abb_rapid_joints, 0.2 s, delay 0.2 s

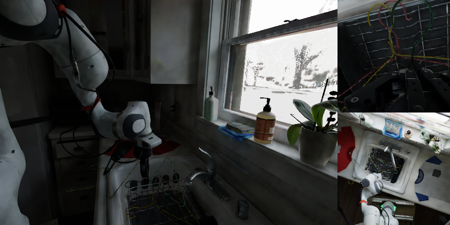R joints -3 -3 23 -150 -12 149 61, 422 138 73, 8 -10 -99, 49 87 -5, 4. Camera 130 -426 517, 56 80 -22, 82 -57 3
MoveAbsJ [-2.8,-2.6,22.7,-149.6,-12.0,149.2,61.0], vmax, fine, tool0;
g_MoveTo 4.4;

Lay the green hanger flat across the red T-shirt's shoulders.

MoveAbsJ [0.5,5.1,26.7,-139.9,-14.9,144.1,50.3], vmax, fine, tool0;
g_MoveTo 0.0;
